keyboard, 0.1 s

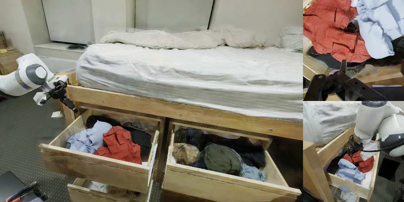R -407 494 761, 43 89 16, -66 19 73, 87. Camera 199, 3 47 88, 100 -7 0

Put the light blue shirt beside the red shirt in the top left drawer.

-
